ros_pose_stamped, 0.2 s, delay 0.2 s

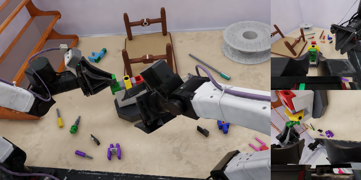R 174 -40 140, 45 54 -71, -58 -42 -69, 77. L 278 44 172, 38 -93 1, -93 -38 0, 22. Camera -250 -196 701, 65 21 -73, 14 -98 -16
right_pose: {position: {x: 0.1741, y: -0.0397, z: 0.1401}, orientation: {x: -0.838, y: 0.390, z: -0.096, w: 0.369}}
right_gripper: {position: 0.0768}
left_pose: {position: {x: 0.2783, y: 0.0442, z: 0.1721}, orientation: {x: 0.583, y: -0.393, z: 0.591, w: 0.397}}
left_gripper: {position: 0.0217}

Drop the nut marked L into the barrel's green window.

right_gripper: {position: 0.0764}
left_pose: {position: {x: 0.2782, y: 0.0443, z: 0.1658}, orientation: {x: 0.588, y: -0.389, z: 0.588, w: 0.396}}
left_gripper: {position: 0.0076}
